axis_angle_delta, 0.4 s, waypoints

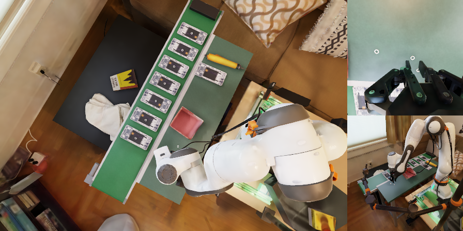R 323 347 345, -1 2 -100, -14 99 2, 27. Camera 374 217 1407, 5 -8 -100, -85 -52 0

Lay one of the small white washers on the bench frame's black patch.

position: 0.0 0.4 -3.3; rotation: -0.87 -0.43 -0.25 1.4; gripper: 2.7
